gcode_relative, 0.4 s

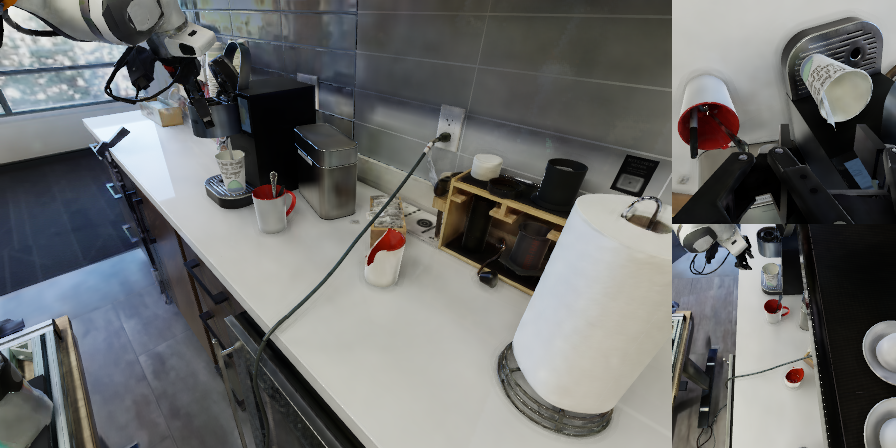R 524 270 302, 28 22 -93, 16 95 28, 50. Camera 249 -579 530, 53 66 -54, 78 -62 0

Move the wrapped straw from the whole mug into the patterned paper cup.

M2
